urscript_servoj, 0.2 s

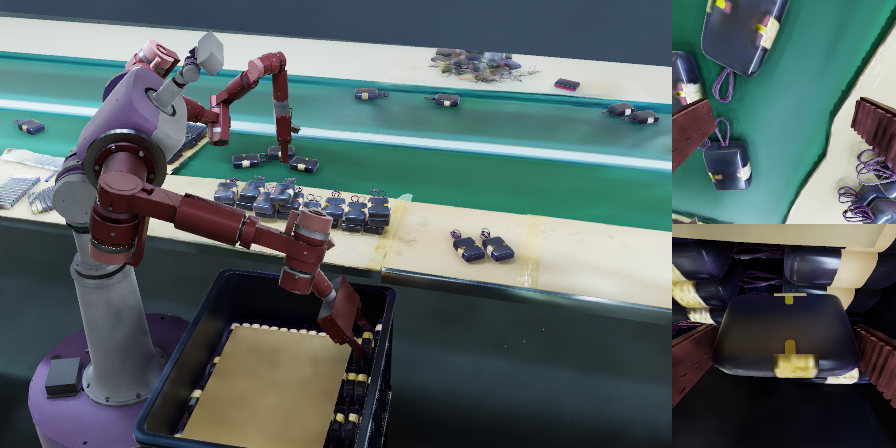R joints 29 75 -23 -88 38 73 -68, 530 -241 -147, 54 -19 -82, 32 95 -1, 87. L joints -2 58 -56 -115 -63 128 -55, 381 402 73, 1 0 -100, -1 -100 0, 92. Camera 266 -1612 1173, 11 82 -56, 99 -14 0
servoj([0.5137, 1.3039, -0.4013, -1.5283, 0.6566, 1.2735, -1.1858]) # right
rq_move(15) # right
servoj([-0.0382, 1.0205, -0.9854, -2.0089, -1.0930, 2.2259, -0.9560]) # left
rq_move(0) # left

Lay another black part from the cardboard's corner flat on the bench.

servoj([0.5727, 1.2802, -0.3835, -1.5887, 0.7007, 1.3053, -1.2008]) # right
rq_move(128) # right
